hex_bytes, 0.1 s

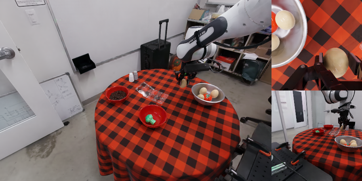R 290 525 703, 0 100 0, -99 0 -12, 45. Camera 651, -2 63 78, 100 4 0

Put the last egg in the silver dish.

8766BA803800800800F2D
